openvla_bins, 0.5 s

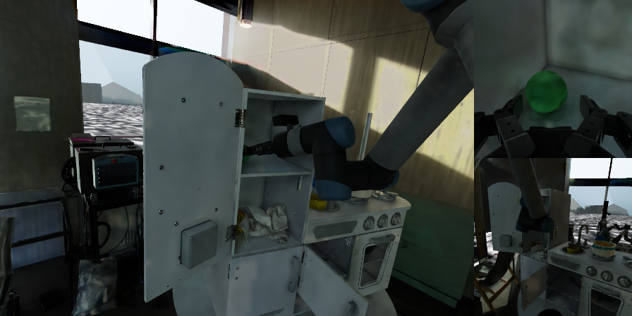R 49 -19 738, -69 14 71, 70 -9 71, 72. Camera 780, 8 -97 -21

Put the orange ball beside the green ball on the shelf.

134 117 122 130 125 127 183
